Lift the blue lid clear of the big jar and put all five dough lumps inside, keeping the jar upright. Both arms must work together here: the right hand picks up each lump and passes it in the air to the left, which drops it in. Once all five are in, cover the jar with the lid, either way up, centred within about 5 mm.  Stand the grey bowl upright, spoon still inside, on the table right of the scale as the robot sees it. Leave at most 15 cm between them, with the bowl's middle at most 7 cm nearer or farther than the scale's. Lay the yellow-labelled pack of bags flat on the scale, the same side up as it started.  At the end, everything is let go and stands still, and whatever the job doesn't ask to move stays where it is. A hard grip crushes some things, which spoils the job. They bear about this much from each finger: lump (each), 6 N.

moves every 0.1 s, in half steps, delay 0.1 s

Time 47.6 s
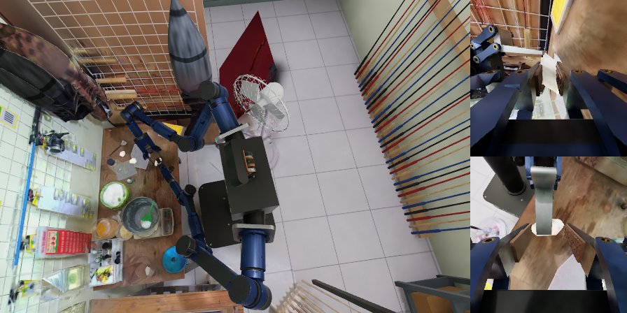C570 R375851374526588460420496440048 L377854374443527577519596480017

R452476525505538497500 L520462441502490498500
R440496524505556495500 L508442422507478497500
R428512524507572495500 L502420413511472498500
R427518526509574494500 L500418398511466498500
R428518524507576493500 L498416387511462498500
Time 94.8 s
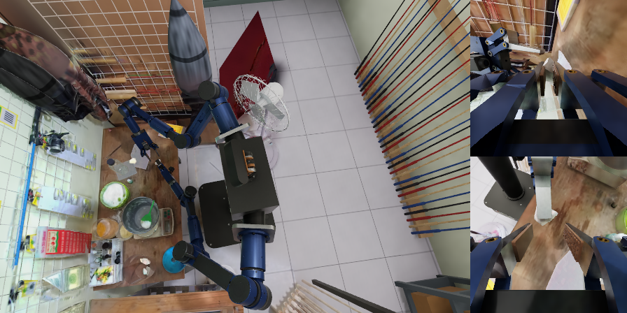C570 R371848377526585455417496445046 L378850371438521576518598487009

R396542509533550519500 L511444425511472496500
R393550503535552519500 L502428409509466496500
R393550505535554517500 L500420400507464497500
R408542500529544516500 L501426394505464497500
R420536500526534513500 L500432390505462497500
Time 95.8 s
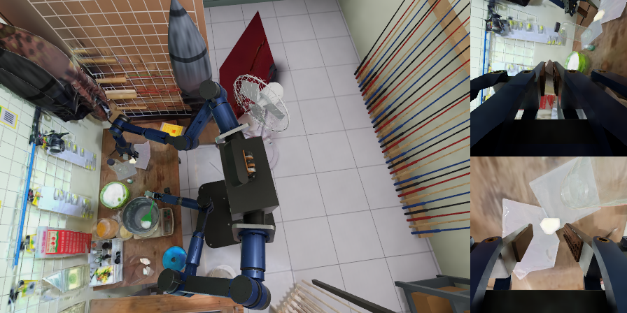C570 R331864380486599492401486501046 L378817313403515519518597517009

L491480374504462499500
L490488371504460499500
L488494371504460501500
L488502371504460503500
L488508371502460502500
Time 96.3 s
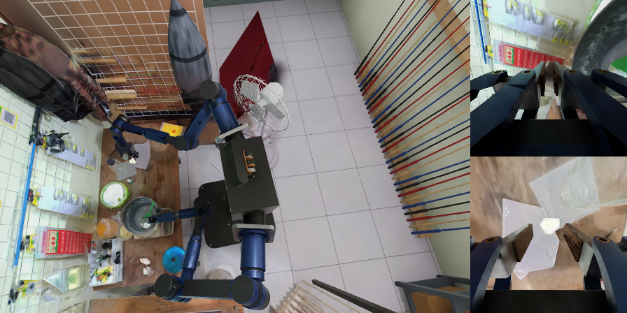C570 R331864380486599492401486501046 L375814274403514478508596528009

L488514371504462501500
L488518371504462503500
L488524371502462502500
L490530371504462503500
L488530389520464514500
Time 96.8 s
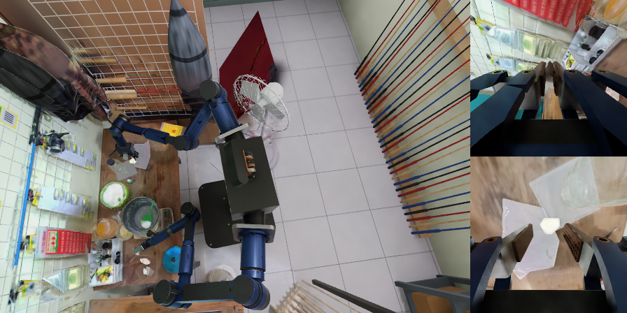C570 R331864380486599492401486501046 L372819242416514448496595532009

L488534410532468525500
L490528449542480535500
L493522484550488543500
L495520493543492537500
L495516495536494532500
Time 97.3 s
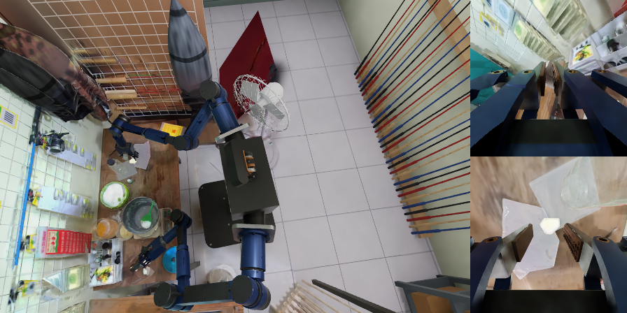C570 R331864380486599492401486501046 L369827225425514436458565563009

L497512495530494524500
L496510497523494519500
L498506500512498511535
L500502500502500500535
L500500498500500500525
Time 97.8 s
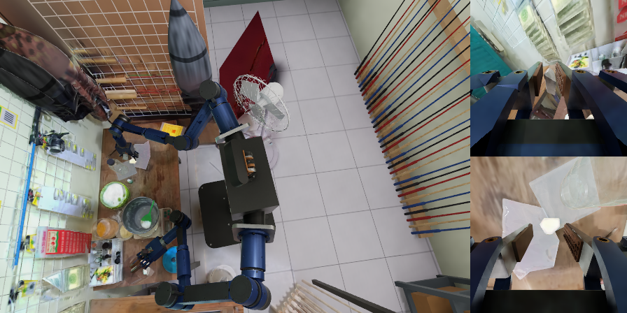C570 R331864380486599492401486501046 L369829224425514435447546571028

L500500500500500500507
hold
hold
hold
hold
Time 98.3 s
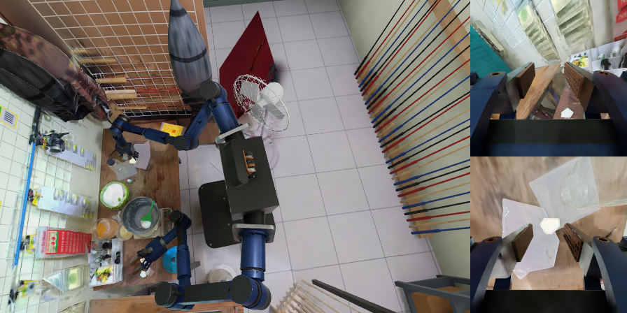C570 R331864380486599492401486501046 L369829224425514435447546571043

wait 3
R496520501500498498500
R489540502502496498500
R489544504502496498500
R491542502
R496532501500500498487
R498526500500500498487
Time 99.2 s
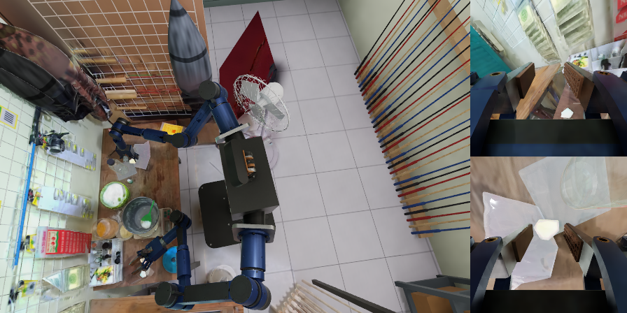C570 R328873380488599493401487499044 L369829224425514435447546571043

R498514502500500500492
hold
R500500500500500500496
hold
hold
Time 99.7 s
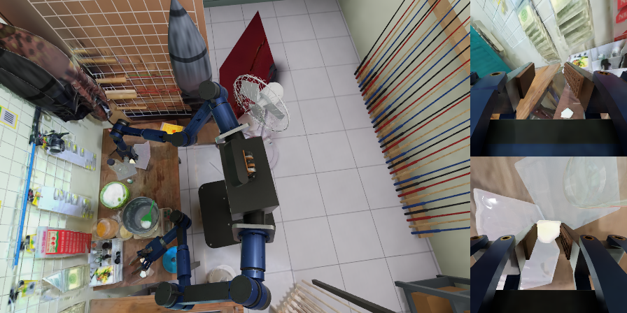C570 R328876380488599493401488499030 L369829224425514435447546571043

hold
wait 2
R500502500500498500504
hold
R500502500
R502504500
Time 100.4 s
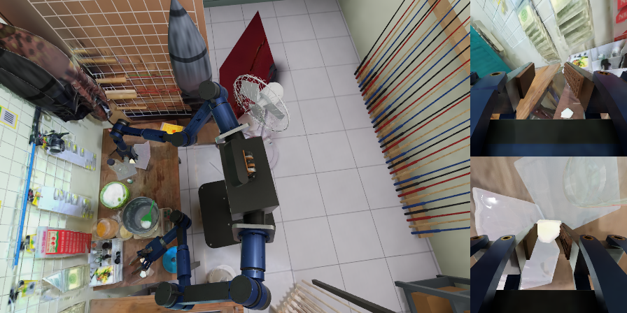C570 R328876380488599493401488499032 L369829224425514435447546571043

R502502500500500500496
hold
hold
hold
hold
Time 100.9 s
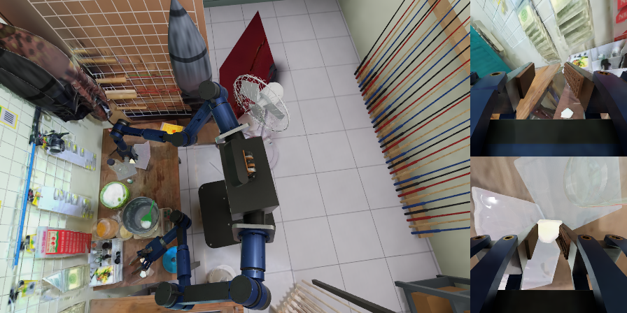C570 R328876380488599493401488499029 L369829224425514435447546571043

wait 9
R500500500500500500504
hold
hold
hold
R500500498500500500496
hold
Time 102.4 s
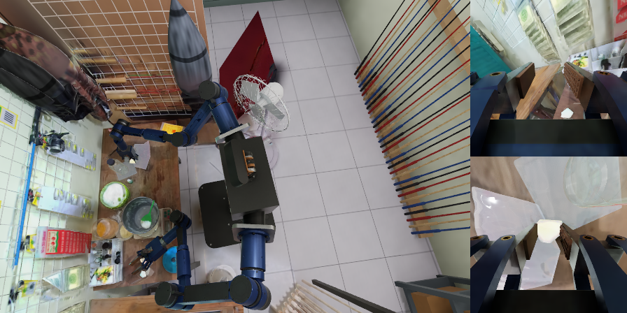C570 R328876380488599493401488499031 L369829224425514435447546571043

hold
hold
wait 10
R500500500500500500504
hold
hold
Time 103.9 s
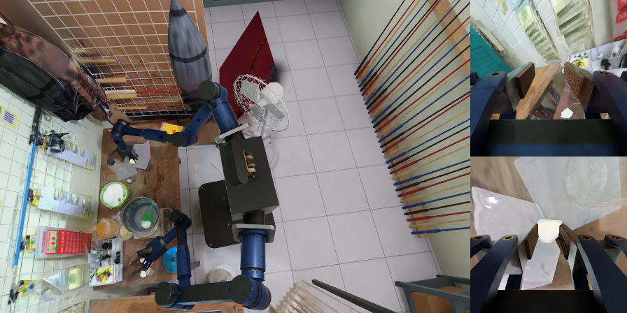C570 R328876380488599493401488499031 L369829224425514435447546571043

hold
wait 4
R500500500500500500496
hold
hold
hold
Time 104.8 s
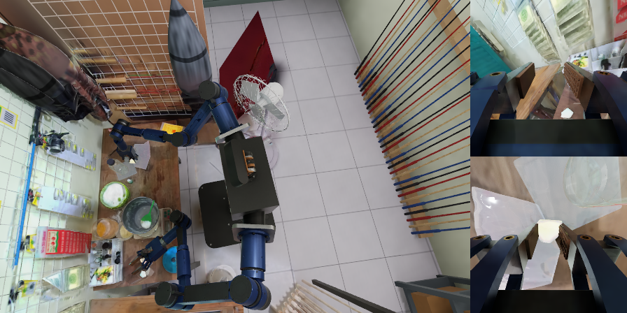C570 R328876380488599493401488499029 L369829224425514435447546571043

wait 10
R500490500 L511492527494510499500
R500480500 L520486551490518498500
R506472501 L533482580487526495495
R512464500498496500500 L542474605483534494495
R531468500494488499500 L548474626479542494495
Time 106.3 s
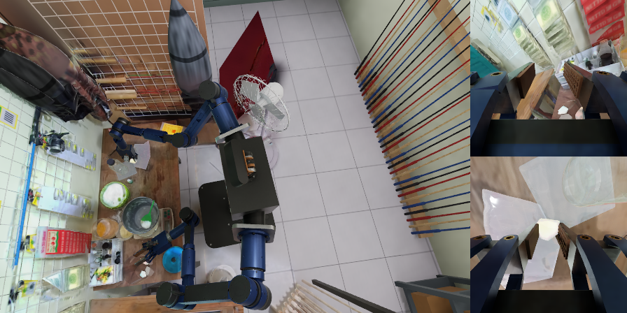C570 R329871381488599492401488498028 L375824241414510450463556574039

R547474499491484496500 L551476641477548493495
R562476494489480494500 L552484647476552495500
R500500500500500500500 L500500500500500500500
R500500500500500500500 L500500500500500500500
R521490498496490497500 L510486553487520502500
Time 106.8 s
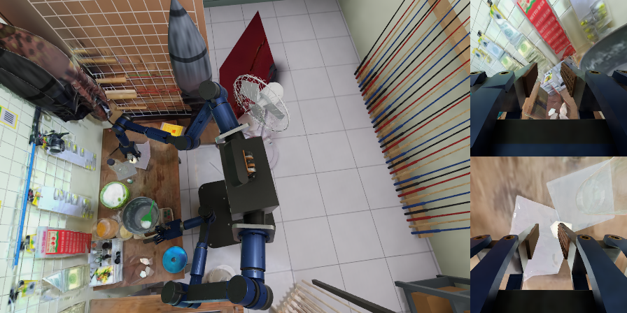C570 R337866380492599486401490487028 L381820263404506474485568572035

R506498499 L509502514
hold
hold
hold
hold
R496500501500496500520 L510498522496506497500
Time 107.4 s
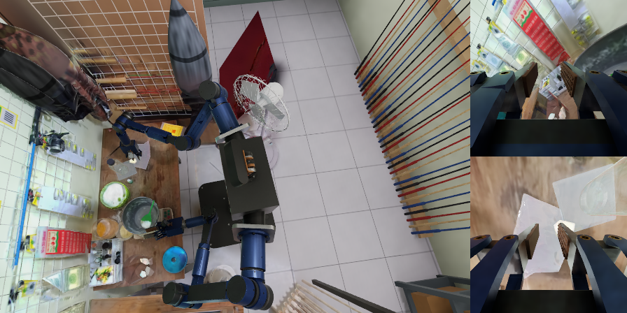C570 R338866381492599486401490486028 L383820266403507477488569572035

R489498504500490500520 L517496544493514496500
R482496507500486498513 L527498567488524498500
R478496508500484498500 L536500585482532496500
R474496509500480498500 L535506607478540496500
R471496510501478496500 L532512625476544497500
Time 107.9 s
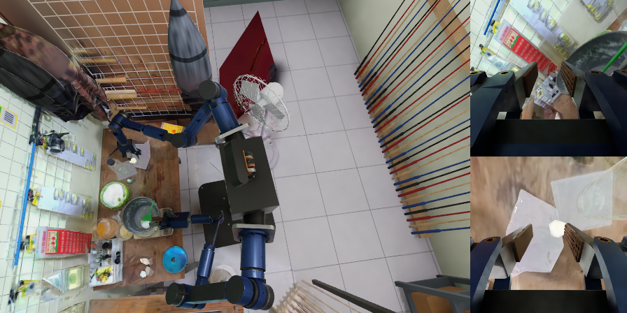C570 R334866381496599485404492475047 L389819284400508498505577563034

R471496510500480498500 L523522629474546499500
R473496511500482498500 L514530631473548501500
R480496508500486498500 L502538629473548503500
R484496509500490500500 L493542625471546504500
R491498504 L483546623470544506500
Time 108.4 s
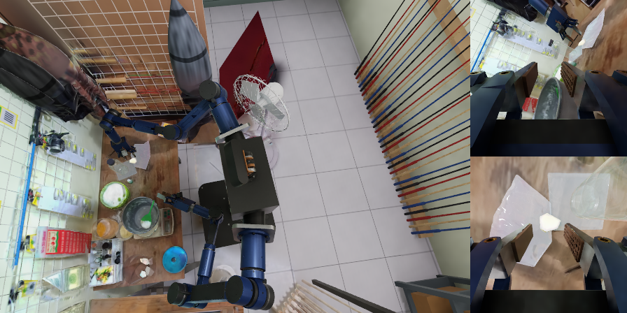C570 R328865383501599485409494458047 L393829324411513545528592528034

L475550621470544506500
L471550614472544509500
L467550612472542509500
L467546591476534507500
L470536576480528506500
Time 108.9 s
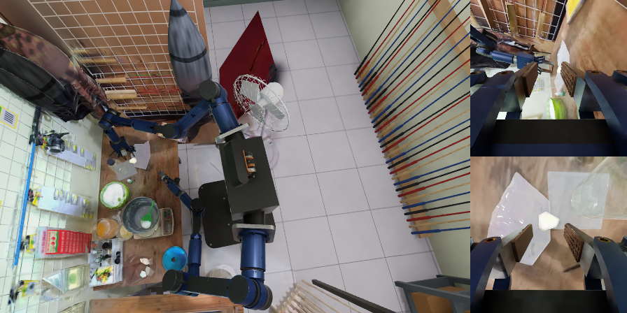C570 R327865383501599485410494458047 L387842353432524570527596493034

L478526557485520505500
L486516540491514504500
L494508521495506503500
L499500506
hold
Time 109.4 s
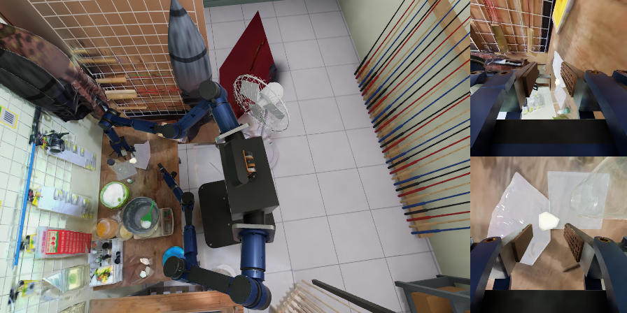C570 R327865383501599485410494458047 L383848364442529576521596480034

hold
hold
R501518496498502500500
R504536493498504500500
R503544495
R503546495500504500500
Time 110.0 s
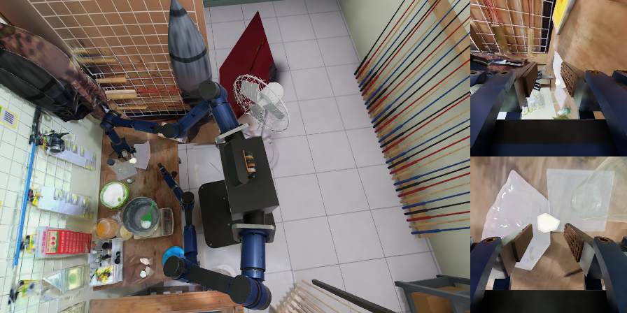C570 R327869382501599484409494458047 L383848364442529576521596480034

R503536496
R503526496
R500512500500500500483
R502502500500500500483
R500500500500500500490
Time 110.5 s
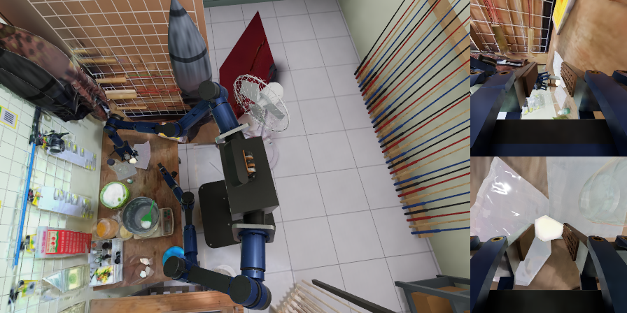C570 R328876381500599484409494459035 L383848364442529576521596480034

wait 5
R500498500
R500496500
R502496500
R500494500
R500496500
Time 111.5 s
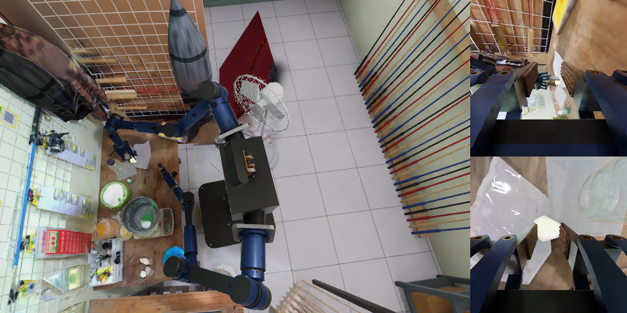C570 R328876381500599484409494460030 L383848364442529576521596480034

hold
hold
hold
R500490500 L498502500
R500480500 L498502502
R508472502 L497502504
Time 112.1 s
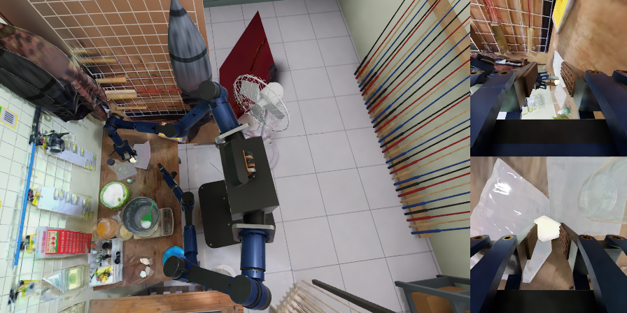C570 R328875381500599484408494460030 L383848364441529576521596480034

R516466501498498500500 L497502504
R533472499493496496500 L497500504
R549478498491494496500 L497502504
R562480494491492496500 L495502505
R571478492489490494500 L494502507
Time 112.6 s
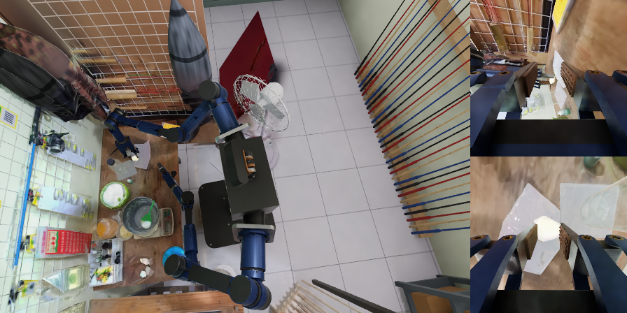C570 R336866382503598479410494457030 L382849365441529576521596480034

R578474487487490491500 L494502507
R583472484487488491500 L496504507
R579474481489488492500 L496504507
R575476481492488490500 L494502507
R569478483493488493500 L494502507
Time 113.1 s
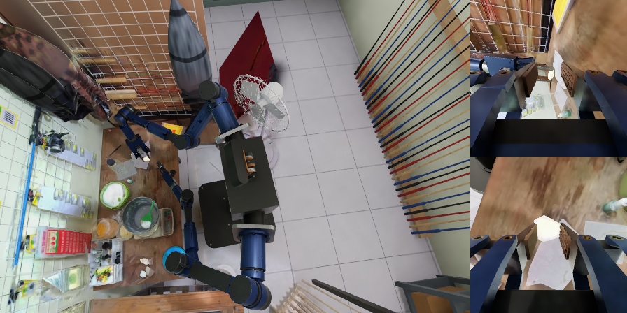C570 R358859378514594469415496447030 L381849367441529576521596480034

R560480486493490494500 L496504507
R549482488493492494500 L497504505
R543484490495494495500 L497502504
R534488493497496495500 L497502504
R526492493496496497500 L497500504
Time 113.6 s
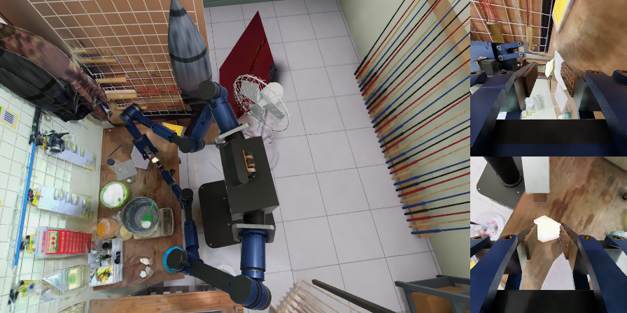C570 R372854374522591465420497441030 L380850368441529576521596480034

R513496497 L497500504
L497502504
hold
hold
hold
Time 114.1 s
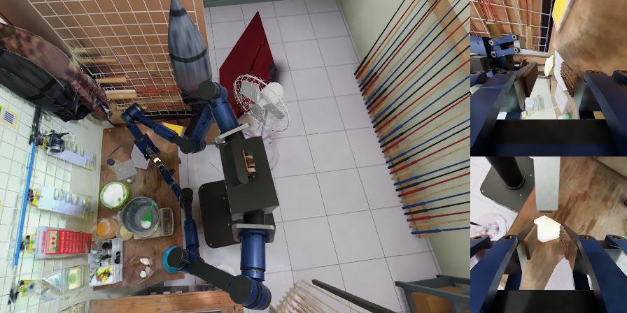C570 R375853373523590464420497440030 L379850369441529576521596480034

hold
L493504507500502500500
L487508512
L487508514
L489508516
L489506516
L491506516
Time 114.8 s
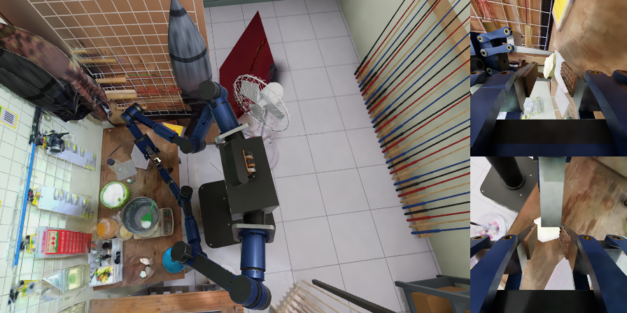C570 R375853373523590464420497440030 L375852373442529576521596480034

L493506515498500500484
L493504515498502500484
L496500509500502500490
hold
hold
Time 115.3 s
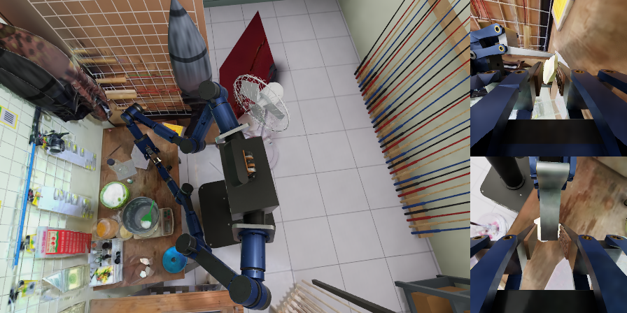C570 R375853373523590464420497440030 L374853375443529576521596479018

hold
L500500500500500500494
L500500500500500500494
hold
hold
hold
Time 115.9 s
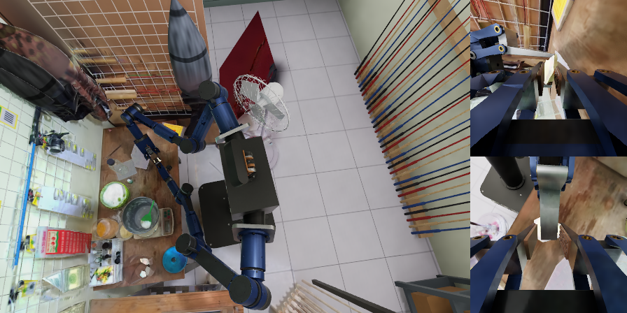C570 R375853373523590464420497440030 L374853375443529576521595479013

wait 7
R500500500500500500523
R500500500500500500523
R500500500500500500514
hold
hold
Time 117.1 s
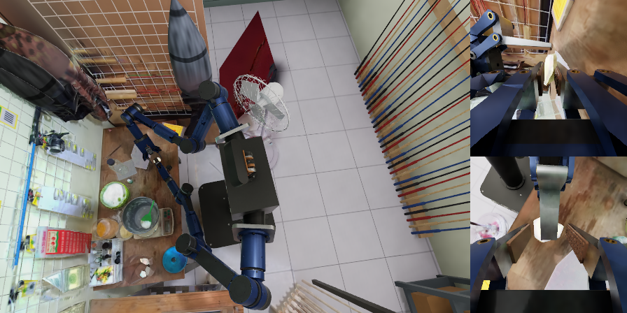C570 R375853373523590464420497440052 L374853375443529576521595479013

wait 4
R497484505 L506496489502498500500
R491468513 L514492480506496501500
R490464531504504501500 L519484467516490501500
R492464547508510502500 L524476454524484505500
R504494572518522504500 L516462440518478502500
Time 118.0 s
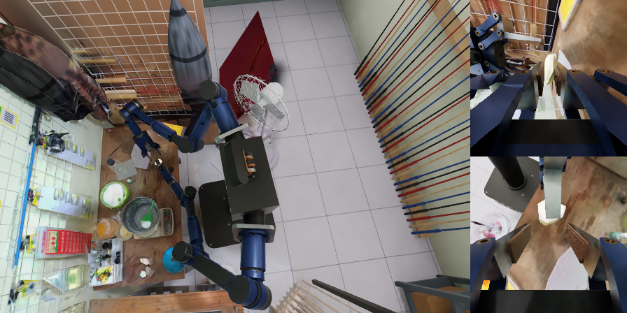C570 R374846380522591466418499442052 L378848369436519575519598492013

R515524597526532503500 L508448430511472496500
R523534607528536502516 L503434417507468495500
R522536613530538504516 L500428408505468495500
R524536611530538504511 L499430404507466495500
R526534612530538502500 L498436398507464497500
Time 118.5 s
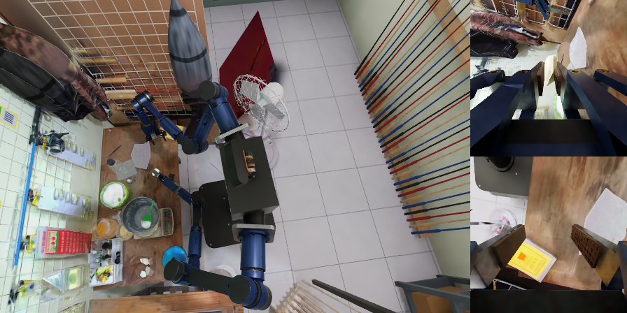C570 R378853406511598484405506470066 L379833348418516556523597505013

R526534613530538502500 L497446393505464497500
R524536613530536502500 L498450391505466497500
R527536610530536504500 L498456389505466497500
R527534608530536504500 L497464387504464499500
R522534590522526502500 L495472385504464501500
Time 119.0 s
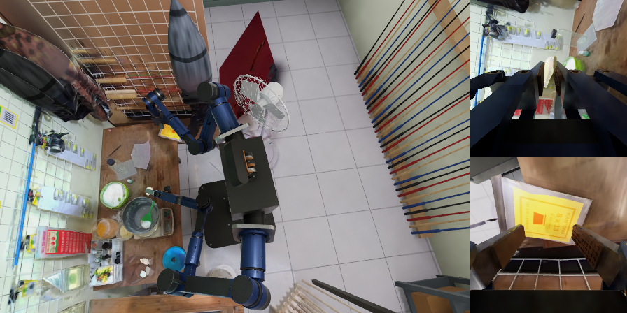C570 R384862437506599510401505509066 L378819317404517525521596518013

R515534575516518501500 L495480383504464499500
R508528553508510500500 L493486382504464499500
R503524533 L493490384502464500500
R502514519 L492498380502464500500
R501504506 L492502380504464501500
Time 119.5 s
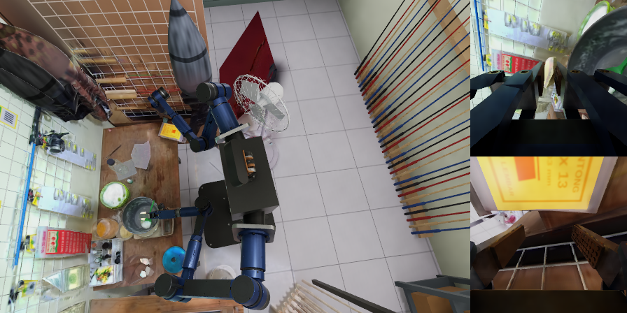C570 R388869452508598520402504521066 L376815284402517490513595528013

L490508380502464502500
L490514382502466502500
L490518382502464502500
L488518381502464502500
L488524381502464502500
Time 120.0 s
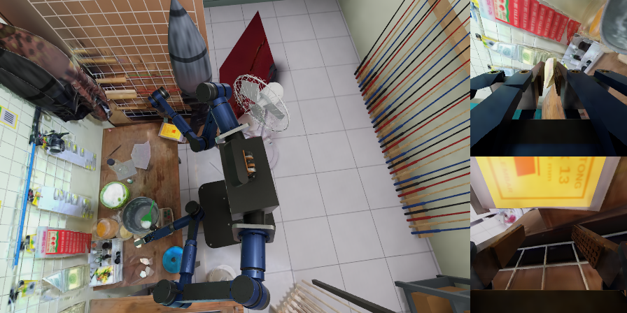C570 R388870453508598520402504521066 L374818251411515458501594533013

L486526379501464504500
L486528407521468519500
L487528432538472532500
L491524463544482535500
L492522488547490540500
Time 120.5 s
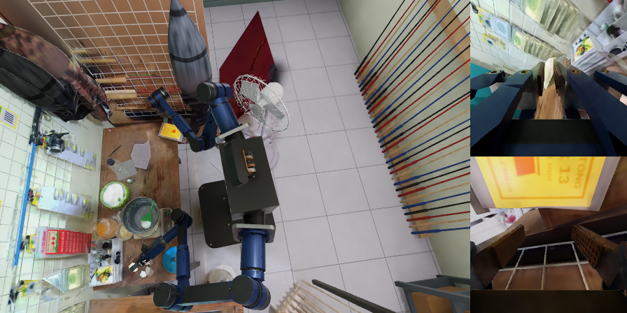C570 R388870453508598520402504521066 L370825226425514436473583549013

L495518495540492535500
L497516495535494530500
L496512497528494524500
L497510495521496517500
L498504500511498508531
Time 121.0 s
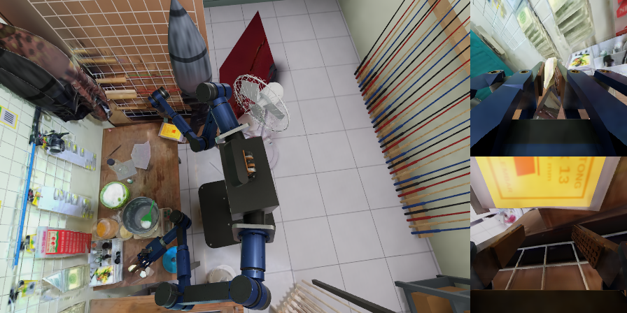C570 R388870453508598520402504521066 L369829224425514435449549570013

L500500500500500502531
L500500498500500500522
L500502500500500500506
hold
hold
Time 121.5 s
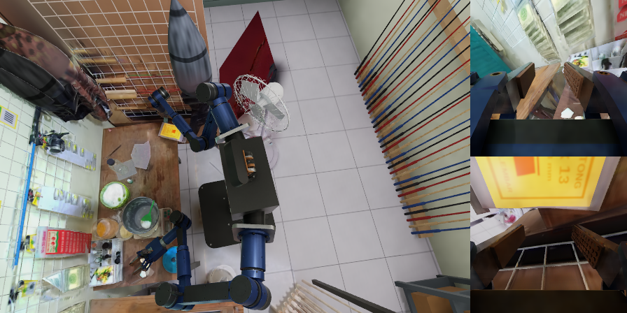C570 R388870453508598520402504521066 L369830224425514436447546571043

hold
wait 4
R491514502 L511500504504496503500
R483530505 L521502508507494506500
R487532502 L532502515509492508500
R492530498500502500500 L539502518510488510500
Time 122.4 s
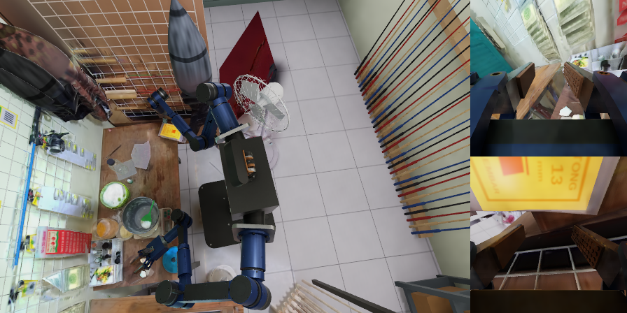C570 R385874453508598520402504520066 L372829225426514434443542571043

R495520487 L545506521514488513515
R496510479 L550506525514486513515
R496504471496498501500 L552504525514486513511
R497502467489496502500 L550504526516486513500
R499502465485494503500 L550506525514486513500
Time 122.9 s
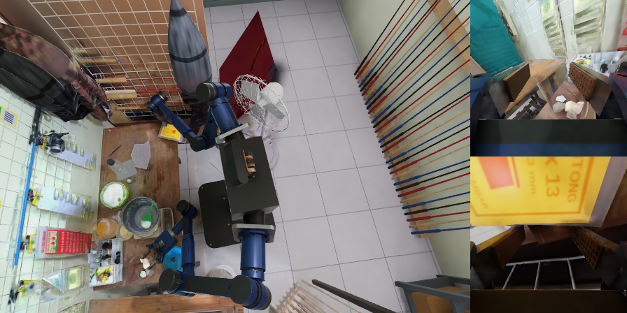C570 R384878449507598518402503521066 L385831231434514426430524567057

R499502463483494503500 L550504525514486513500
R500502461481494502500 L552510527514486513500
R498500459481494502500 L554514527514488513500
R499500455481494502500 L558530528512488511500
R499500453479494502500 L558544528510490510500
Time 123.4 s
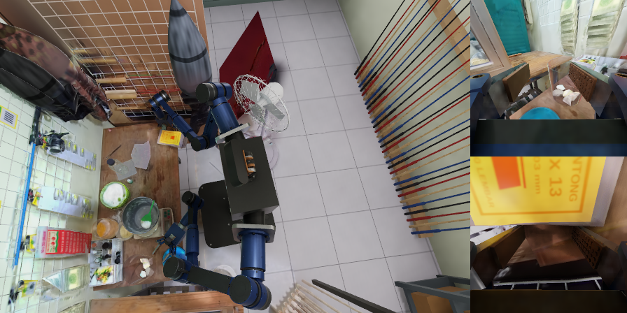C570 R382878435503600498401503513066 L401835238444517419418504558057

R501500453479494502500 L550556525507494506500
R501498453481494502500 L543566519504498501500
R504498452482496500500 L538568516
R504498450480496500500 L536570515
R504498450479496502500 L528564512
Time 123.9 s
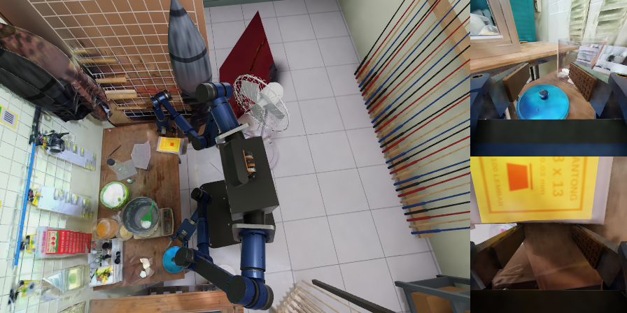C570 R383877423502598481400504508066 L411850242446518418417500555057

R504500450481496502500 L521556508
R500500500500500500500 L500500500
R500500500500500500500 L500500500
R495496497 L500516500
L504506501
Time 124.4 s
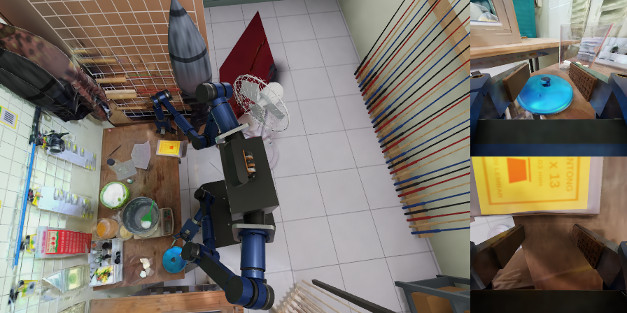C570 R382876422500598478400502508066 L414858243446518418417500555057

hold
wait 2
R502506498506500501500 L502508500
R502512498510498502500 L504516503
R502514488510496502500 L504518503
R501514484510494502500 L504516503500500502500
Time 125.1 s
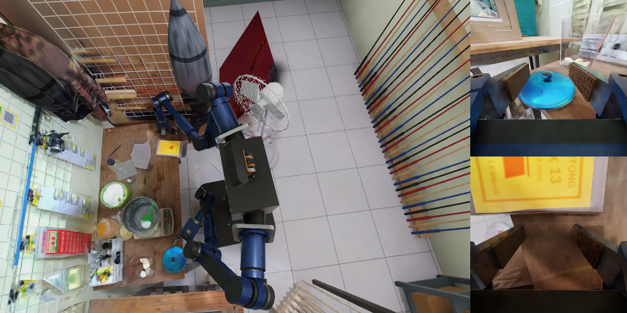C570 R382878422499598483400501508066 L414861243446519418416500555057

R498508471504486501500 L504508501
R492500462498482500500 L502502500
R492500460496482499500
R493500462494482499500
R494498460492482498500
